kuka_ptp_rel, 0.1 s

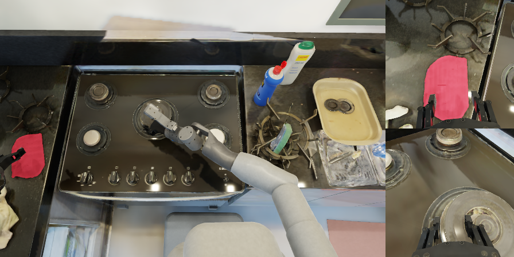R joints 57 -5 -79 -54 53 24 -1, 534 257 9, 47 70 -53, 85 -52 7, 41. L joints -47 112 66 -87 -106 33 -1, 357 695 133, 61 26 -75, 39 -92 0, 60. Camera 119 70 982, 37 0 -93, 1 -100 0

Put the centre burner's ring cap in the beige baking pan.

R: PTP_REL {A1 -0.05, A2 -0.05, A3 -0.02, A4 -0.03, A5 -0.12, A6 -0.08, A7 -0.12}
R: GRIP(0.0)
L: PTP_REL {A1 0.02, A2 0.31, A3 0.11, A4 -0.08, A5 0.19, A6 -0.42, A7 -0.45}
L: GRIP(59.8)
